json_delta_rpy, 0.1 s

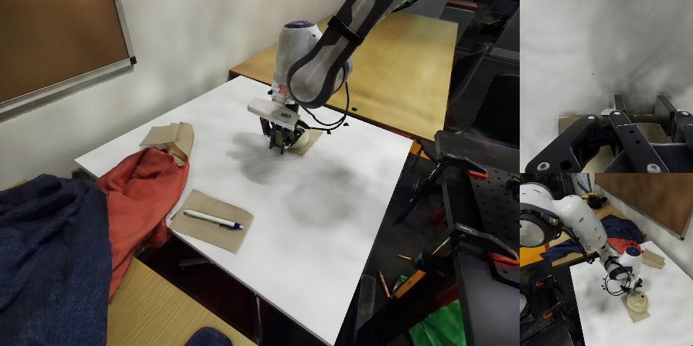R 594 -184 12, 0 0 -100, 98 -20 0, 36. Camera 453 450 508, 21 -70 -69, -93 -36 9

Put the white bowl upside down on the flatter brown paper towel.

{"arm": {"position": {"x": 0.0, "y": -3.4, "z": -0.1}}}
